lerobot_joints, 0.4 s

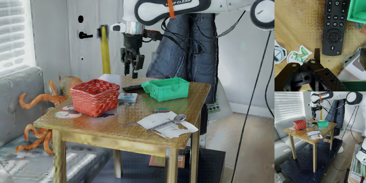R joints -22 34 19 -69 -10 106 -52, 732 -116 75, 6 1 -100, -75 66 -4, 58. Camera 300 1217 486, 27 -90 -33, -96 -29 0
{"j1.pos": -22.5, "j2.pos": 34.5, "j3.pos": 19.4, "j4.pos": -68.6, "j5.pos": -10.4, "j6.pos": 105.7, "j7.pos": -52.5, "grip.pos": 67}

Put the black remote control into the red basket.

{"j1.pos": -23.0, "j2.pos": 35.7, "j3.pos": 18.9, "j4.pos": -66.2, "j5.pos": -9.2, "j6.pos": 103.0, "j7.pos": -50.6, "grip.pos": 66}
